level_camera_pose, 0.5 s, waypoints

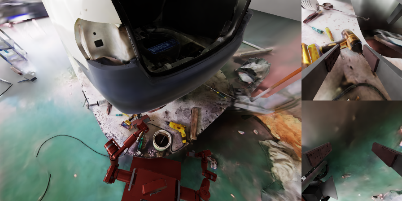R 486 1400 94, -2 100 3, 98 2 -20, 94. L -138 979 438, -33 66 68, 88 -5 47, 51. Base. Head 28 24. Camera 1093, 0 84 55, 100 1 0
R621850274498600503598502480094 L466745360467566568588495547051 B500500500 E500500

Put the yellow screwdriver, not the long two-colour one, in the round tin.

R622850274498600503598502480094 L434757370445562555568494573050
